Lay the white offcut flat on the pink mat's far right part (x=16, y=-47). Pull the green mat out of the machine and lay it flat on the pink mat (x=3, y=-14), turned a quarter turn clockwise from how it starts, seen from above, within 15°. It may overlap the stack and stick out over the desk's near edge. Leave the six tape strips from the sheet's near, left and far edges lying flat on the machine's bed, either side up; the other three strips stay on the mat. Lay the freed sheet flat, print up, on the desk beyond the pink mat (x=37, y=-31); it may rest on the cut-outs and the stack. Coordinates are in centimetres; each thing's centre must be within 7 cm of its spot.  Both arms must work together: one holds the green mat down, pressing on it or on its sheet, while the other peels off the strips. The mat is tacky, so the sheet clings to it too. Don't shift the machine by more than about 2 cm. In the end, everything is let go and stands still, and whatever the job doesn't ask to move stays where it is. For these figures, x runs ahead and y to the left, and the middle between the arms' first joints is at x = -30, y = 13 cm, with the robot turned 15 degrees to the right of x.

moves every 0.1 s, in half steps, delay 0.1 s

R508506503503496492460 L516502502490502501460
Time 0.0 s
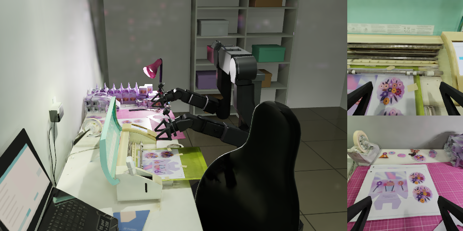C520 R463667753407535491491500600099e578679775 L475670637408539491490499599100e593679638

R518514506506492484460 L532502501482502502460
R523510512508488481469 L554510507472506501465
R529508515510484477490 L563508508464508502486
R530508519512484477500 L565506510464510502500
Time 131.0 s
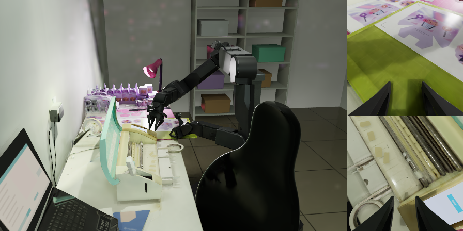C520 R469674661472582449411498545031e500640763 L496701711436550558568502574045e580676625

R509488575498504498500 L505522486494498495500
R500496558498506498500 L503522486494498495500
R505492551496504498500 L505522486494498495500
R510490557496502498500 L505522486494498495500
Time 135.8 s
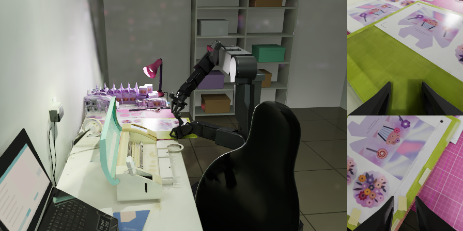C520 R498694779454583467438497578031e558607843 L496701711435550558568502574045e580676625

R510520505 L505522486494498495500
R508520505 L505522486494498495500
R508516505 L505522488494498495500
R506508501 L505522486494498495500
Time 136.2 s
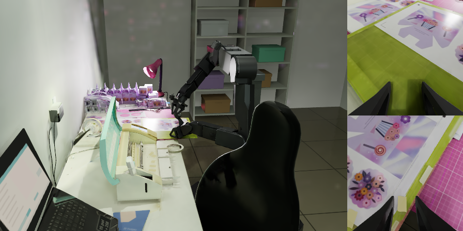C520 R498696780454583467438497578031e558609843 L496701711435550558568502574045e580676625

R506504501 L505522486494498495500
R506504501 L505522486494498495500
R506504501 L505522486494498495500
R506504501 L505522486494498495500
R504502500 L505522486494498495500
R502502500 L505522486494498495500
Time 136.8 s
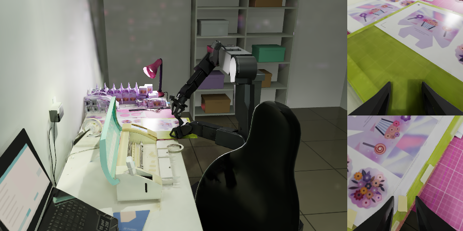C520 R499697780455583467438497578031e559609843 L496701711435550558568502574045e580676625

L505522486494498495500
L505522486494498495500
L505522486494498495500
L505522486494498495500
L505522486494498495500
R506510503500502500500 L505522486494498495500
R510518505500504500500 L505522486494498495500
R512522505 L505522486494498495500
R506518503 L505522486494498495500
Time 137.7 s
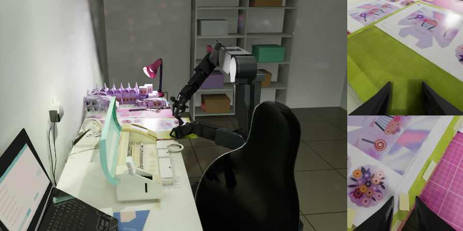C520 R501700780455583467438498579031e559610843 L496701711435550558568502574045e580676625

R500514502500502500500 L505522486494498495500
R500512502 L505522486494498495500
R500512504 L505522486494498495500
R500514504 L505522486494498495500
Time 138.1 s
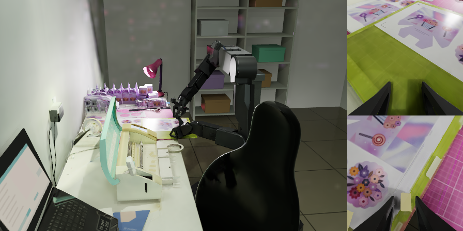C520 R501702780455583467439498579032e559612842 L496701711435550558568502574045e580676625

R500512504 L505522486494498495500
R500510504 L505522488494498495500
R502510504 L505522488494498495500
R502510504 L505522488494498495500
R502510504 L505522486494500495500
R502510504 L505522488494500495500
R502510504 L503522486494498495500
R502510504 L503522486494498495500
R502510504 L505522488494498495500
R502510504 L505522488494498495500
R502510504 L505522488494500495500
R502510504 L505522488494500495500
R502510504 L505522486494498495500
R502510504 L503522486494498495500
R502510504 L505522488494500495500
R502510504500502498495 L505522488494498495500
R502510504500502498495 L503522486494498495500
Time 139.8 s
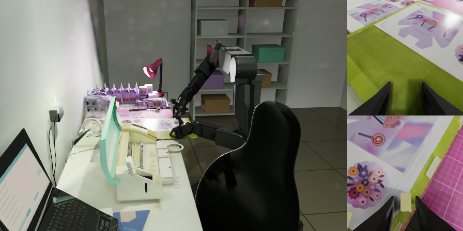C520 R500702780454582467439498579030e559613842 L496701711435550558568502574045e580676625

R502510504502502498492 L505522488494500495500
R501510506502504498492 L505522488494500495500
R501510506502504498492 L503522486494498495500
R501510506502502498492 L503522486494498495500
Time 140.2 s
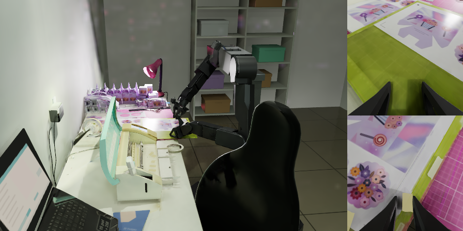C520 R500702779454582467439498579020e559613842 L496701711435550558568502574045e580676625

R503510506500502498492 L505522488494498495500
R504510504500502498492 L505522488494498495500
R506510505500502496493 L505522488494500495500
R506510503500500496494 L505522488496500496500
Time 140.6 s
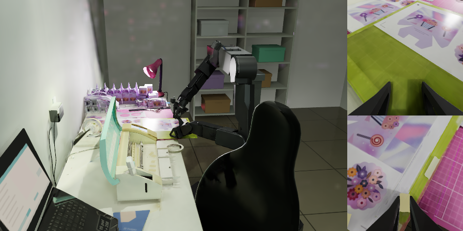C520 R500702780453582467439497579014e559613842 L496701711435550558568502574045e580676625

R506510503500500496495 L503522486496498496500
R506510503500502496495 L503522486494498495500
R506510503500502496506 L503522486494498495500
R506510503 L503522486494498495500
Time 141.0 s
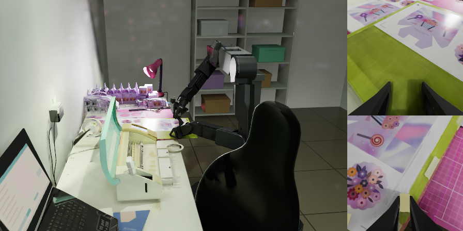C520 R500702780453582467439497579014e559613842 L496701711435550558568502574045e580676625

R504500502 L505522488494500495500
R502490502 L505522488494500495500
R502486502 L503522486494498495500
R500482500 L503522486494498495500
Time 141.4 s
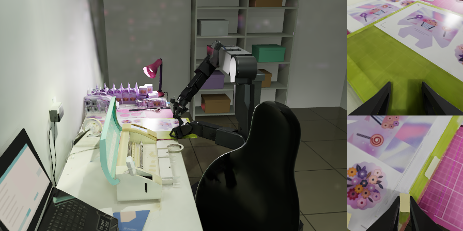C520 R500702780454583467439498580014e559612842 L496701711435550558568502574045e580676625

R500478502 L503522486494498495500
R498474502 L505522486494498495500
R496470502 L505522488494498495500
R496468502 L505522488494498495500
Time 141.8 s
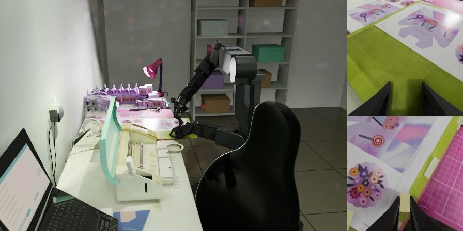C520 R501701780455583468439498580014e559611843 L496701711435550558568502574045e580676625

R494472495 L505522488494498495500
R493478493 L503522486494498495500
R495484493 L503522486494498495500
R494484495 L505522486494498495500
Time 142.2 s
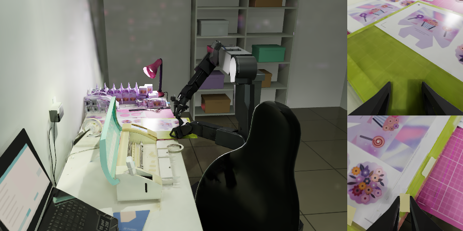C520 R501699781455584468440498580014e559609843 L497701711435550558568502574045e580676625

R492484495 L505522488494498495500
R494484495 L505522488494498495500
R494488495 L505522486494498495500
R498494498 L505522486494498495500
L503522488494498495500
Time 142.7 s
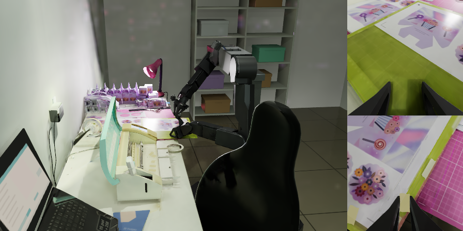C520 R501697780455583468439498580014e559607843 L497701711435550558568502574045e580676625

L505522488494498495500
L505522486494498495500
L503522488494498495500
L505522486494498495500
R498472498 L505522486494498495500
R498444496 L505522488494498495500
R487442469500494502500 L505522488494498495500
R480460440500492502500 L505522486494498495500
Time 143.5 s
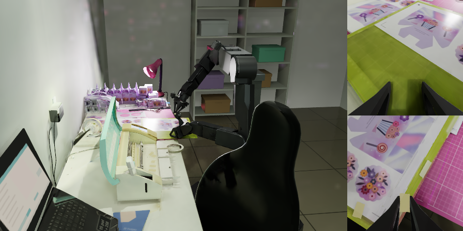C520 R501692781457585469440498580014e559605844 L497701711435550558568502574045e580676625

R470470419495492506500 L505522486494498495500
R472476413494492503500 L505522486494498495500
R470478419496492504500 L505522488494498495500
R468482418497492506500 L505522486494498495500
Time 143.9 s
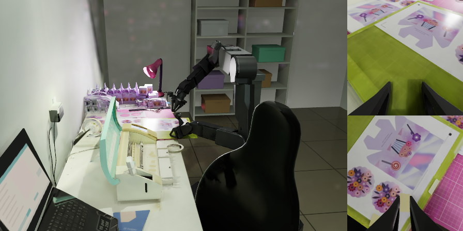C520 R497686769458585468437498578014e556612842 L497701711435550558568502574045e580676625

R482488442498494504500 L505522488494498495500
R486492442496492502500 L505522486494498495500
R484494438500492500500 L505522486494498495500
R470486419498492502500 L505522486494498495500
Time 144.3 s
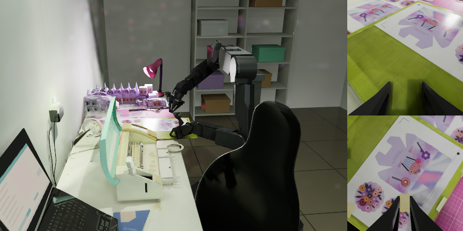C520 R492683756459585466434497575014e551623837 L497701711435550558568502574045e580676625

R482492440496494502500 L505522488494498495500
R479494450498496502500e475544467 L505522486494498495500
R477496447504496500500e468548459 L505522486494498495500
R466486418496494504500 L505522488494498495500
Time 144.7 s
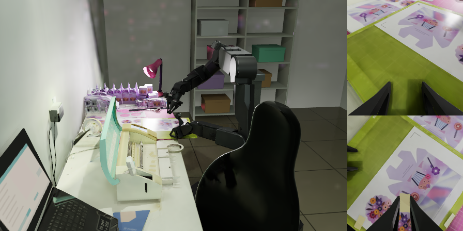C520 R489681744461585464430499572014e545632830 L497701711435550558568502574045e580676625

R473492445498496504500 L505522488494498495500
R476502457502496500500 L505522486494498495500
R475502447504496498500 L505522486494498495500
R463492426500494502500 L505522488494498495500
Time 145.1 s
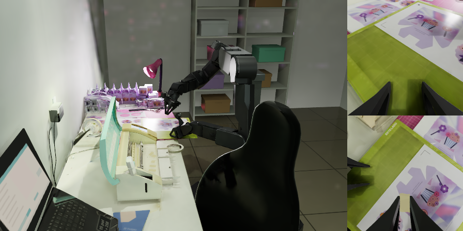C520 R485678733462584462428499570014e538639822 L497701711435550558568502574045e580676625

R477496446 L505522486494498495500
R476502457502498500500 L505522486494498495500
R473502449504496498500 L505522488494498495500
R465494422502494500500 L505522488494498495500
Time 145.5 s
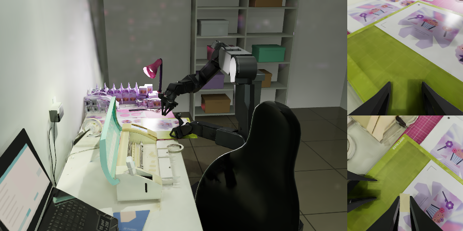C520 R481676723464584460426500567014e530643814 L497701711435550558568502574045e580676625

R475498445 L505522486494498495500
R476502453502496500500 L505522486494498495500
R473502449 L505522488494498495500
R465494428502496502500 L505522488494498495500
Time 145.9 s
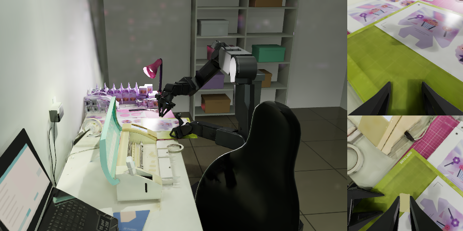C520 R477674712465584459424500565014e522645804 L497701711435550558568502574045e580676625

R477494444500494502500 L503522486494498495500
R481502452504496500500 L505522486494498495500
R479506446504496498500 L505522486494498495500
R476498421 L505522486494498495500
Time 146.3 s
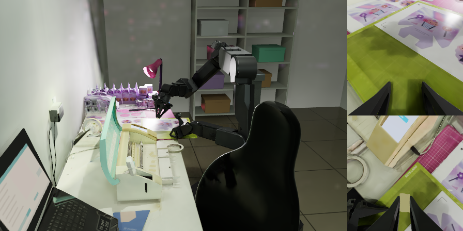C520 R474673701467584458421500562014e516646794 L497701711435550558568502574045e580676625

R483500444 L505522488494498495500
R489508451504496500500e466488454 L505522486494498495500
R492512441506496501500e465486446 L505522486494498495500
R492508423504496500500 L505522486494498495500
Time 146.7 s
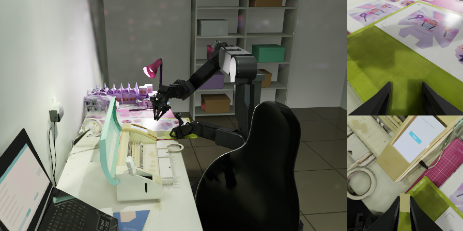C520 R472672690468584457420499560014e510646784 L497701711435550558568502574045e580676625

R498504438 L505522488494498495500
R501514448504496500500 L505522488494498495500
R495516445 L505522488494498495500
R500512424504498500500 L505522488494498495500
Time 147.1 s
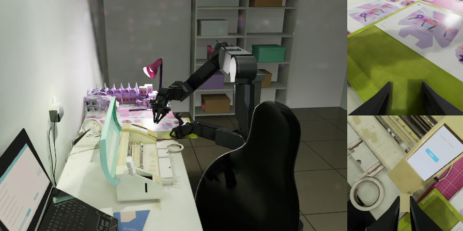C520 R473672679469584456418500558014e506645775 L497701711435550558568502574045e580676625

R506506438e479488446 L505522488494498495500
R499512448502498500500e483486452 L505522486494498495500
R495518445504496500500 L505522486494498495500
R501522426 L505522486494498495500
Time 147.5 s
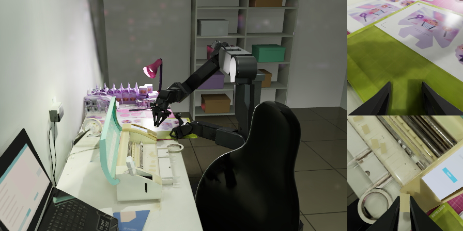C520 R473673666470584455417500556014e503644763 L497701711435550558568502574045e580676625

R508514440 L505522488494498495500
R497526451 L505522486494498495500
R482544454 L505522486494498495500
R481558446508500501500 L505522488494498495500
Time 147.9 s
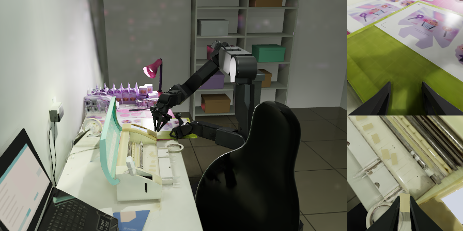C520 R474676656471584453416502554014e503645754 L497701711435550558568502574045e580676625

R494540457506498501500 L505522486494498495500
R489536469 L505522486494498495500
R487536473 L503522486494498495500
R486544475506502501500 L505522486494498495500
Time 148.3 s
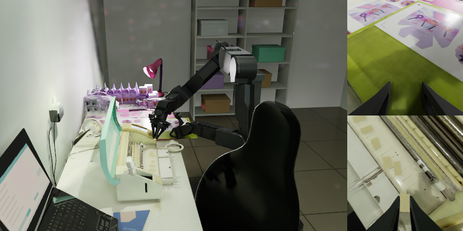C520 R472683647472584454416501554014e504645745 L496701711435550558568502574045e580676625

R495536471 L505522486494498495500
R496530478 L505522488494498495500
R495522489 L505522486494498495500
R498522496 L505522488494498495500
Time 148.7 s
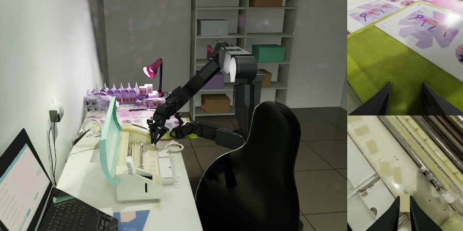C520 R471687643472584454416501554014e504644741 L496701711435550558568502574045e580676625

R500524496e495492489 L505522488494498495500
R501526494e495490487 L505522488494498495500
R498524496506498501500 L505522486494498495500
R494518495 L505522486494498495500
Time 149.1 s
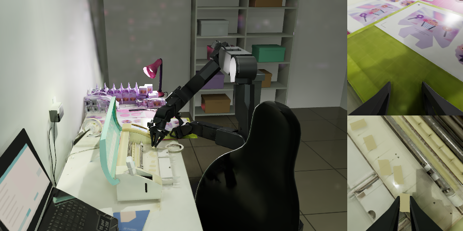C520 R471691643472585455416501554014e504644740 L496701711435550558568502574045e580676625

R499516494 L505522486494498495500
R501514494 L505522488494498495500
R503510494 L505522488494498495500
R503508494 L503522486494498495500
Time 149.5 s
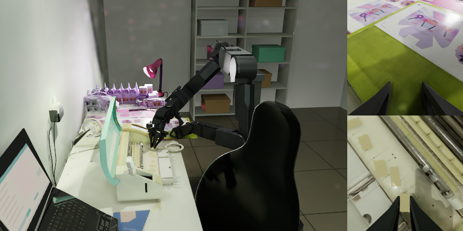C520 R470692643471584455416500554014e504644739 L496701711435550558568502574045e580676625

R505508494 L505522486494498495500
R504508496 L503522488494498495500
R502508496 L505522486494498495500
R502506496 L505522486494498495500
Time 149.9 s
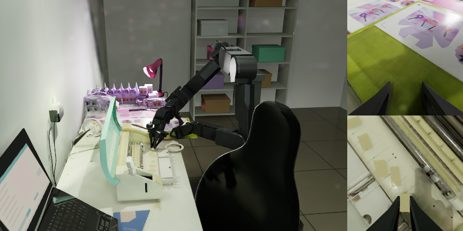C520 R471692642472585455416500554014e504644739 L496701711435550558568502574045e580676625

L505522488494498495500
L505522486494498495500
L505522488494498495500
L505522488494498495500
L505522488494498495500
L505522488496498496500
R500500500500500500540 L505522488494498495500
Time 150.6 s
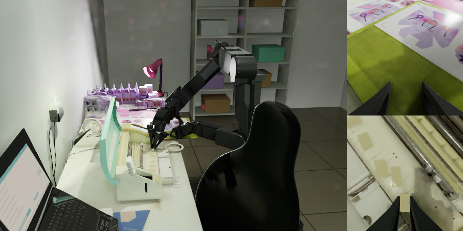C520 R471693642472585456416500554014e504644738 L496701711435550558568502574045e580676625

R500500500500500500540 L505522486494498495500
R500500500500500500540 L503522486494498495500
R500500500500500500523 L505522486494498495500
R500500500500500500511 L505522486494498495500
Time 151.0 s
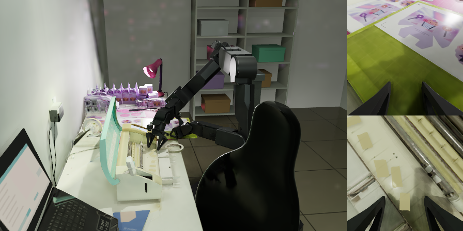C520 R471693642472585456416500554066e504644738 L496701711435550558568502574045e580676625

L505522488494498495500
L503522488494498495500
L505522486494498495500
L505522486494498495500
R500476500 L505522486494498495500
R500454500 L505522486494498495500
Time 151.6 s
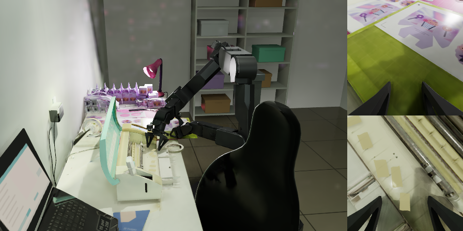C520 R471693643472586457416500554069e504643739 L496701711435550558568502574045e580676625

R502424524 L505522486494498495500
R509404549494498503500 L505522488494498495500
R507422569494500503500 L505522486494498495500
R505444571496502504500 L505522486494498495500
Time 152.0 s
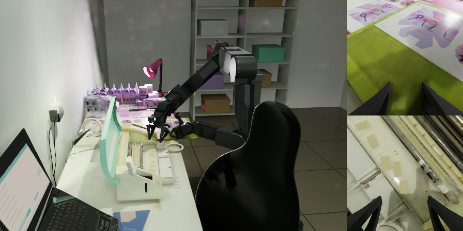C520 R473681651472586458416500555069e502642746 L496701711435550558568502574045e580676625

R510450563496502502500 L503522488494498495500
R510462539 L503522488494498495500
R499474548496506502500 L505522488494498495500
R496482564500512498500 L505522486494498495500
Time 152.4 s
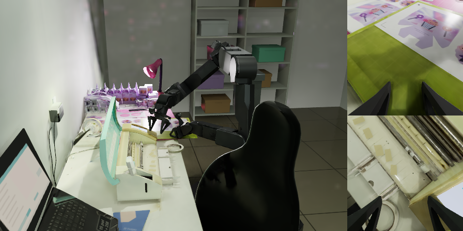C520 R474676659471586458418500557069e501642756 L496701711435550558568502574045e580676625

R490480579500514500500 L505522488494498495500
R493484556500510502500 L503522486494498495500
R499488552500508500500 L503522486494498495500
R498488562500512498500e501488552 L505522486494498495500
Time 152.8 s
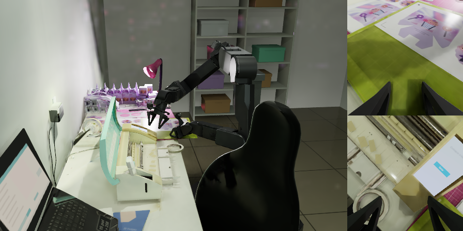C520 R472674672469587462423500564069e501641767 L496701711435550558568502574045e580676625

R492486580500516498500e501484566 L503522486494498495500
R494492562502508498500 L505522488494498495500
R503492551502508498500 L505522486494498495500
R506492559500514498500 L503522486494498495500
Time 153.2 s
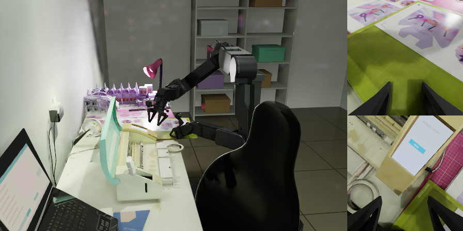C520 R471674685468589468430501571069e502640776 L496701711435550558568502574045e580676625

R505494575502518498500 L503522486494498495500
R500496560502514500500e501478548 L505522486494498495500
R511506549500514498500e500480540 L505522486494498495500
R522514560507516495500 L505522488494498495500
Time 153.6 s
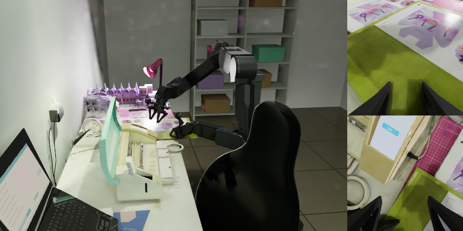C520 R471675695466590472439501579069e504639782 L496701711435550558568502574045e580676625

R517510572506520497500 L505522486494498495500
R511506547502512500500 L505522488494498495500
R520514542502512496500 L505522488494498495500
R525522557505520494500e507486533 L505522488494498495500
